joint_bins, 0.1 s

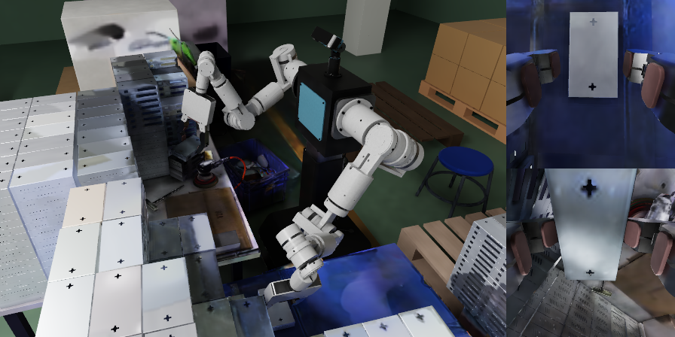R joints 159 -109 -81 -84 147 -136 -53, 524 -363 267, 22 -7 -97, -57 80 -19, 87. L joints -122 -87 61 -97 -16 138 109, 411 483 73, -1 -44 -90, -99 10 -4, 102. Camera 779 1245 1228, -28 -78 -56, -94 34 0

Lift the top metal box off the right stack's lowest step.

128 129 124 127 133 126 132 188 128 128 128 128 128 128 128 253
